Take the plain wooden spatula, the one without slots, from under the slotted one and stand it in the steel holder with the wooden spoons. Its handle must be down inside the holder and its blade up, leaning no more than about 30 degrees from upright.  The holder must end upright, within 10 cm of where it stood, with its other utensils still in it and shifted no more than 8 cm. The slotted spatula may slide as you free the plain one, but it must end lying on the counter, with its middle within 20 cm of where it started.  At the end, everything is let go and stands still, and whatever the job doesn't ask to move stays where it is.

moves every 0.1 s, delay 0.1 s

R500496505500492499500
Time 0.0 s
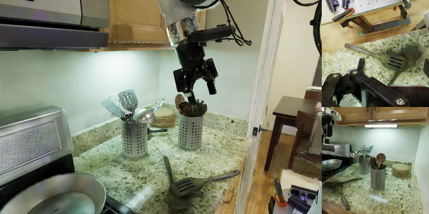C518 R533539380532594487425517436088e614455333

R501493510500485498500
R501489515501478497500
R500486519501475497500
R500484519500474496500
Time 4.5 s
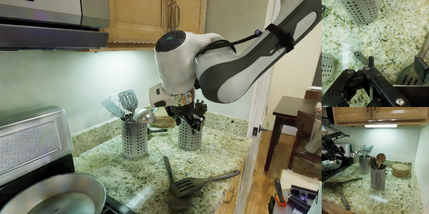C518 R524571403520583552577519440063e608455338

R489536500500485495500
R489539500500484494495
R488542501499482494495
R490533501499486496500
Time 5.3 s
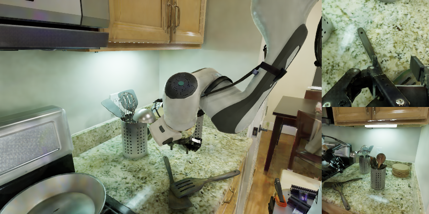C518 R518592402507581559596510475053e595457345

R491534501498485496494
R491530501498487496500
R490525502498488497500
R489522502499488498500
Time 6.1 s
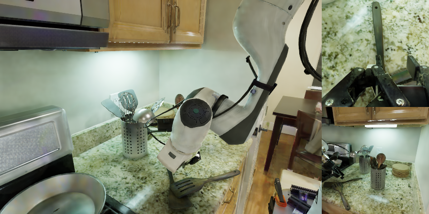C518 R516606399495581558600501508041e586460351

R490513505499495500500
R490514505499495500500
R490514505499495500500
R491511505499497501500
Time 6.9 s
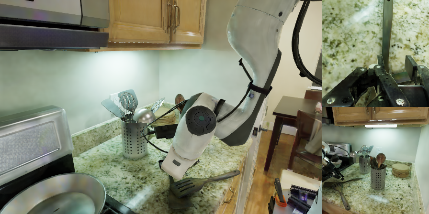C518 R514610398490582557598498521039e583462354

R494503506499503502500
R496503503
R497503501
R499501499
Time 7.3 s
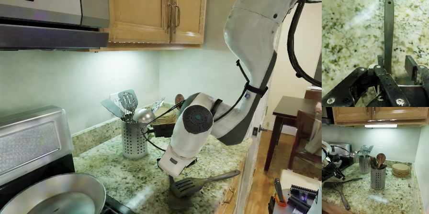C518 R513611400490582556598500519039e582463355

R500500498
R500499498
R500498498
R501498499
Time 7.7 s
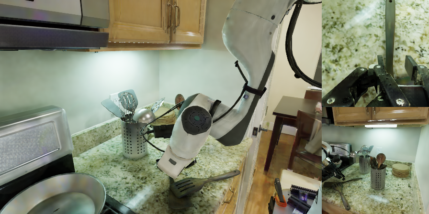C518 R512612399490582556598500518039e581463355

R501498500
R502498501
R502498501
R502498501
R502498500
R501498500
R501498500
R501498500
R501498500
R501498500
R502498500
R502499500
R502499500
hold
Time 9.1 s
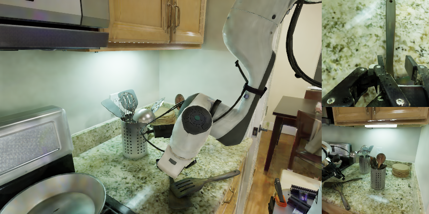C518 R512611399489582556598500518039e581463355

hold
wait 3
R499508500500503500500
R499516500500505500500
R499517500499505500500
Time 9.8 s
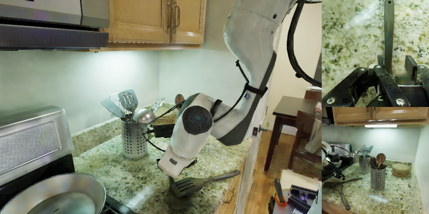C518 R513611400490582557598500518039e581463355

R497523498499504500500
R495525499499503500500
R493525499
R491522500
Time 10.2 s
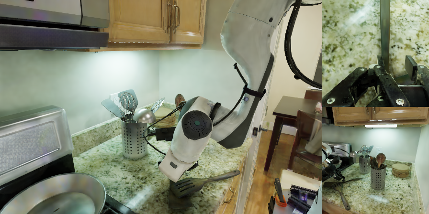C518 R514614400492582557599499515039e579464356

R491520500
R491519500
R491519500
R492520500
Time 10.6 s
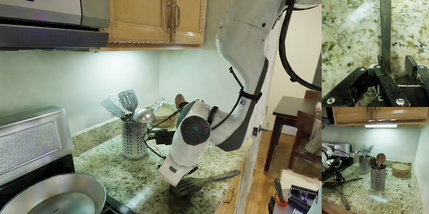C518 R514618400492582557599499515039e576466358

R492520500
R492517500
R492515500
R493513500
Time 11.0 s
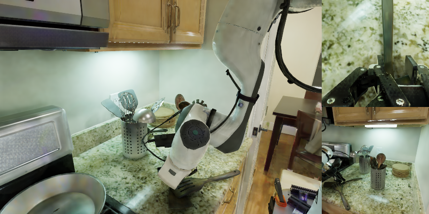C518 R514620400492582557599499515039e575467359

R494512500
R493510500
R493510500
R494509500
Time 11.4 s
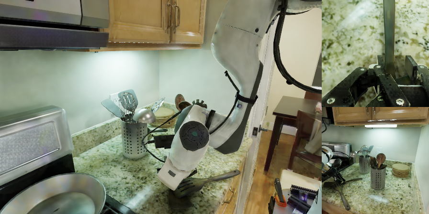C518 R513621399492582557599499514039e574468360

R496507500
R499506500
R502506500499500500461
R503506500499500499461
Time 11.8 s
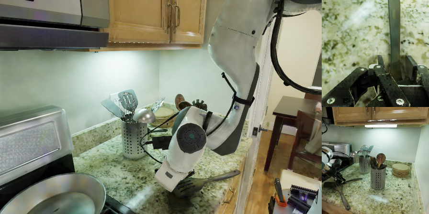C518 R511622400492581558599500514037e572469360

R503506499498501499464
R504507498498501499474
R504507498498501499477
R504507498498501499477
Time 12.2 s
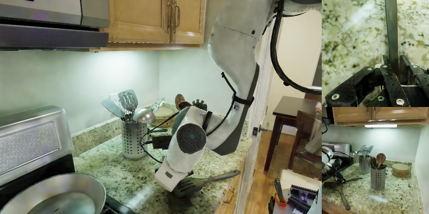C518 R511621400491581558599500514023e572469360

R504507497498501499477
R504507497
R504507498
R504507498
R504507498
R504507497
R504507497
R504507497
R504507498
R504507498
R504507497
R504507497
R504507497
R504501498
R504496498
R500494497497500504490
R496492496496500509490
R491490495496500514490
R490488495495499517490
R490487495495499519490
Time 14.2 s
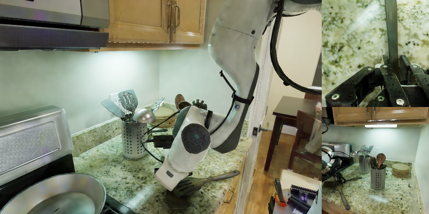C518 R509621400484580558599509515023e572469360

R490486495494499519490
R491484496494500519490
R491481496495500518490
R490470498495506517490
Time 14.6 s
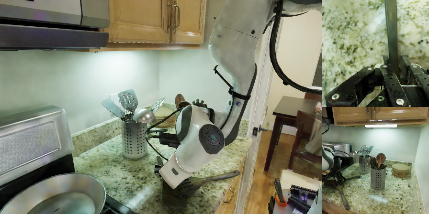C518 R505620399469578554595528515023e573468361

R491458500494511516490
R493444502494517514490
R496433503494521513490
R500426503494523512490
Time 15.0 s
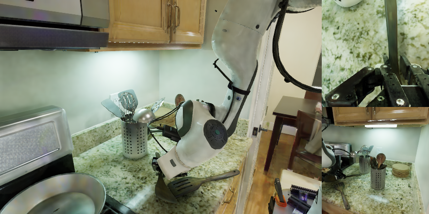C518 R500613400463575555591542503023e577466359

R504423501495523511490
R509422500495523510490
R512422500495522509490
R515421503494521510490
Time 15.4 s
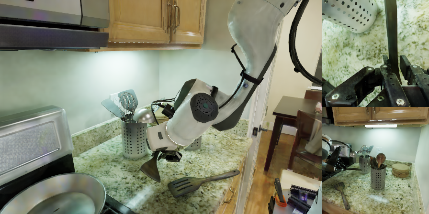C518 R497595402469574559582553477023e588460352

R518419507493519511490
R524419514491517513490
R530420520489516514490
R535423527486514515490
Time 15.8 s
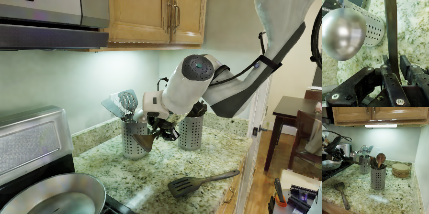C518 R497574405473576559568559456023e602456343

R537426529485512516490
R537430530484509517490
R536433529483508517490
R536438529482506518490
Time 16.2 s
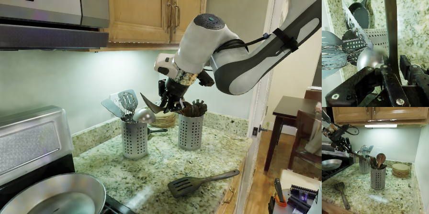C518 R505554418471580552550559437023e617455338

R535442530482506518490
R535447531482505518490
R533449533481504518490
R529456531482503518490
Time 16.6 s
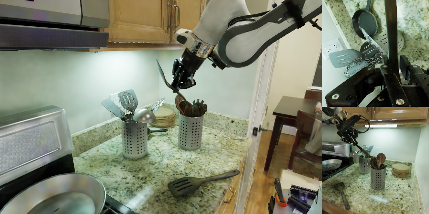C518 R515539430461582542532554422023e632457339

R526462530483502517490
R521470523486500515490
R519477523486500515490
R518481525485500516490
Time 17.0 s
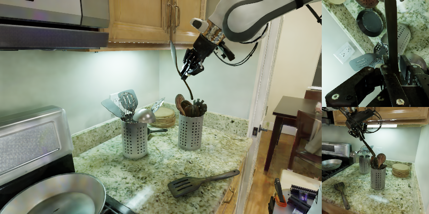C518 R523530442451581532519545413023e641460344

R515485520488499514490
R515489524487499515490
R514492527486499517490
R511493522488498516490
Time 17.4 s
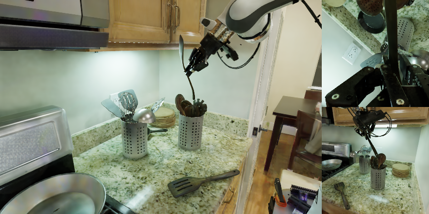C518 R529528451443579524510535407023e645462350

R511497526488498516490
R510499525487497516490
R508500524488497516490
R506501521489497515490
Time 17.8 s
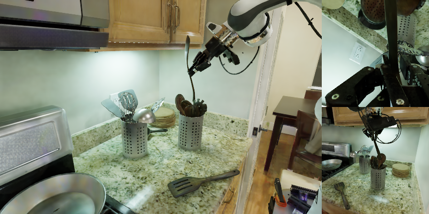C518 R533530461435574516503524403023e648465358

R504500516491496514490
R502499512493496512490
R500498509494496511490
R499497506495496511490
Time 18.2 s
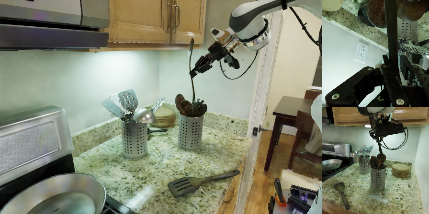C518 R536533467430570511500516401023e650468365

R499497505496496510490
R499497504496496510490
R500497504496496509490
R500497504496496509490
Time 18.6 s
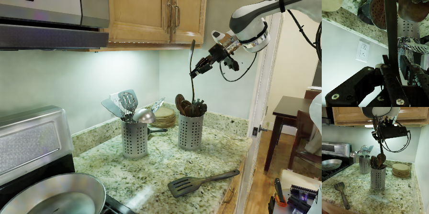C518 R537534470427568508499511401023e651470369

R499496502497496509490
R498495500498496508490
R497495497499496508490
R496495496500496507490
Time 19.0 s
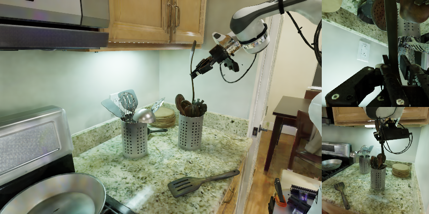C518 R537535472426567507499509400023e651472371

R496495496500496507490
R496495496500496507490
R498496497500496506490
R499497497500497504490
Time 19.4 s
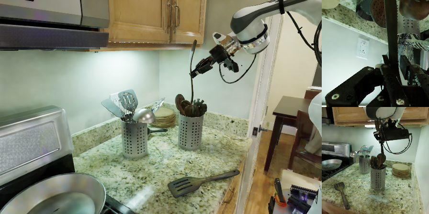C518 R537534472424564506500508400023e652473371

R500498498
hold
hold
hold
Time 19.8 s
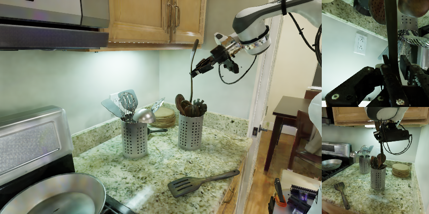C518 R537533471421561504502508400023e654474372

hold
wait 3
R501510502
R502519503
R503534504
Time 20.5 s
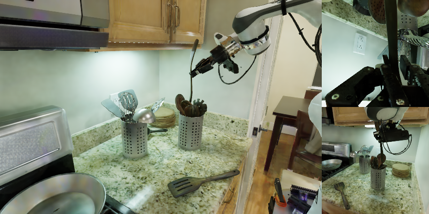C518 R536534471421561503502508400023e654475373

R502545504
R501539503
R499541502
R497541501
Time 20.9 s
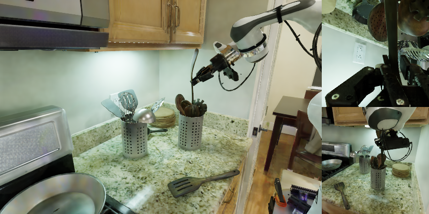C518 R538544472423564503502507400023e654475375

R495539501502501502490
R500500500500500500490
R500500500
R498490499
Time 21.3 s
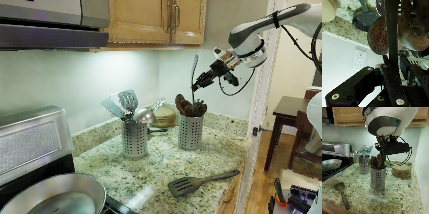C518 R539550472424565503503508400023e653475377

R499492499
R499495498
R499497497
R500497497
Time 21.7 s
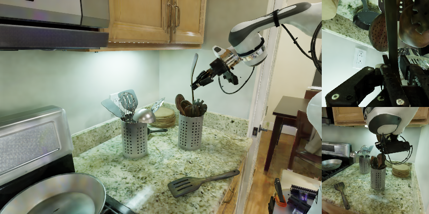C518 R539548473424565503503508400023e652475376

R500498498
R501498498
hold
hold
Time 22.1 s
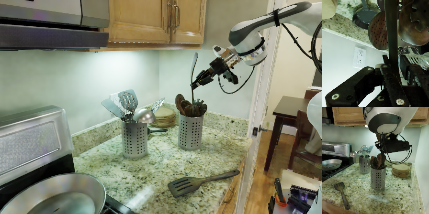C518 R539548472424565503503507400023e653475376

hold
R500502499
R500502499
R497501498500500502490
R494499497500500503490
R492500498499501505490
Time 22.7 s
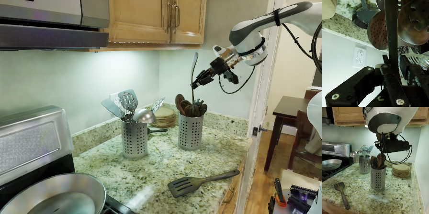C518 R539548472424564502502507400023e653475376

R491500499499501506490
R492502500500501506490
R492504502500501506490
R493506503500501507490
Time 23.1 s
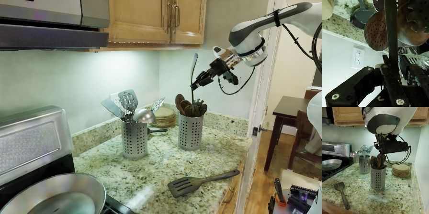C518 R538549471424565502503506400023e653475376

R493507504500501507490
R494508505500501507490
R494510505500501507490
R494510506500500507490
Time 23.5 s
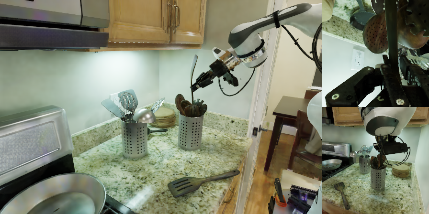C518 R538550470424565502502506400023e653475376

R493511506500500507490
R492512506500500507490
R491513506501499508490
R490513506501499508490
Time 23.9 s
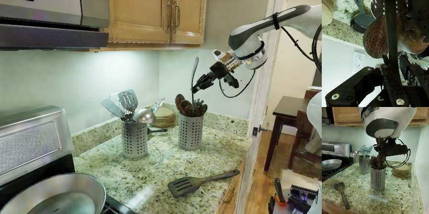C518 R539553470425566503501505400023e653475376

R489512506501499508490
R488512506501499509490
R487510507502498509490
R486510507502498509490
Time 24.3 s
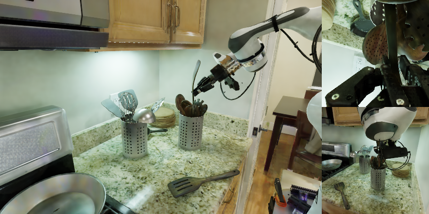C518 R540556470425567503500504400023e652475377

R485510507502498510490
R500500500500500500490
R500500500
R501495501
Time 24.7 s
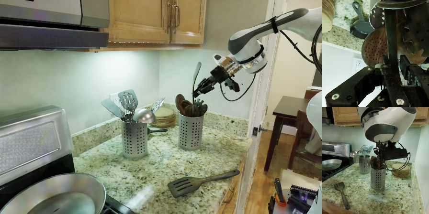C518 R541558470426567503500505400023e652476377

R501496501
R501496501
R501497502
R501498502
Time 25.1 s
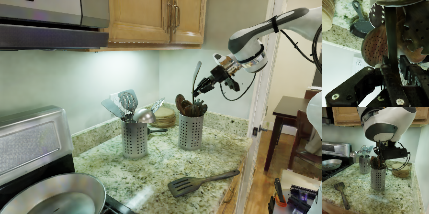C518 R540557470426567503500504400023e652475377

R501499502
R501499502
R501499502e488490495
R501499502e476481491
R501499502e464473487
R503501503502500497490e452467484
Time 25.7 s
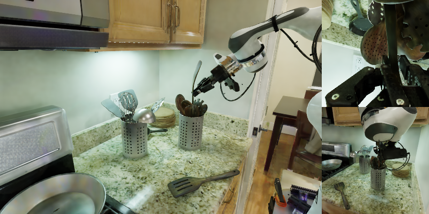C518 R540556470423564502500503400023e651474376

R504504504503500495490e444464482
R505506504503500494490e440466481
R504506503502500495490e440470482
R502504503501500496490e444476484
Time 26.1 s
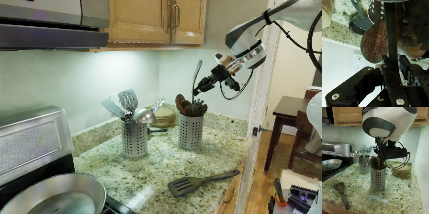C518 R540556470424565502500504400023e640467372

R500502502
hold
hold
R501500499499500504490
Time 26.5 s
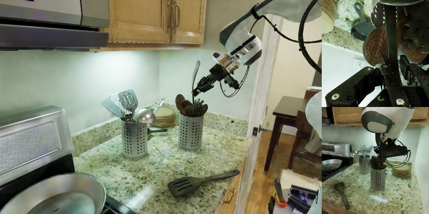C518 R540556471429570504501506400023e626461368

R501500499499500505490
R500500499499500505490
R498499498499500504490
R497499497499500503490
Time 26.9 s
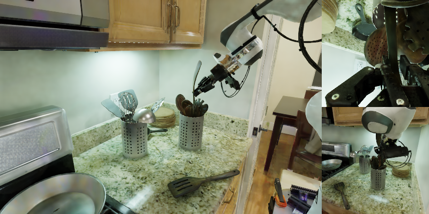C518 R542556471427569504500506400023e625461368

R497500497
R497500497
R497500498
R498500499
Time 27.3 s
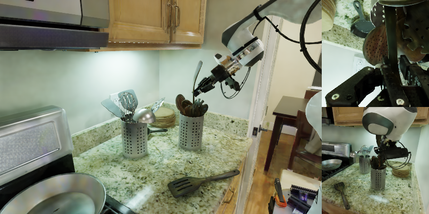C518 R541556471425566503500504400023e628462369

hold
hold
R502501502
R502501502
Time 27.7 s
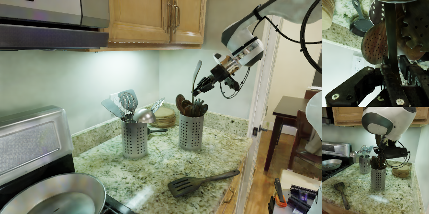C518 R540556470425566503501505400023e628462369

R501501501
hold
hold
hold
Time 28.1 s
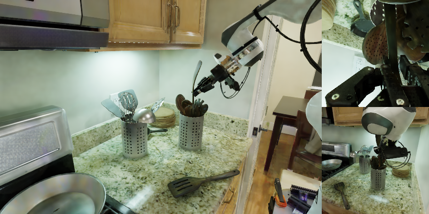C518 R541556470425567503500505400023e628462369

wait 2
R498505503500500498490
R494508506501499497490
R491514508501499496490
R490518510501499495490
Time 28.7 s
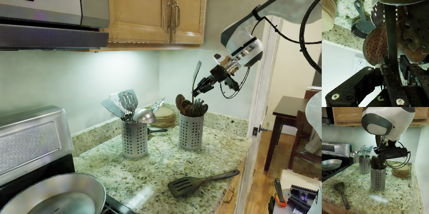C518 R540557471426568504500506400023e627462369

R492523510500499496490
R495527509
R497531508
R498532507
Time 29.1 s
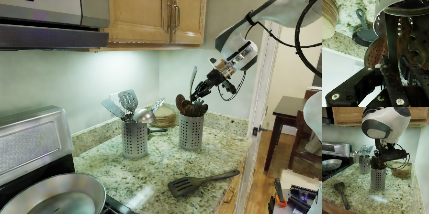C518 R539564472430572505501508400023e625463373

R497528505498499503490
R496527504498498503490
R496524503499498502490
R496523503
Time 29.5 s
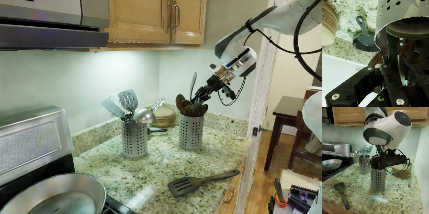C518 R539570473430571505500507400023e629466378

R496521503
R496519502
R496519502
R497519502
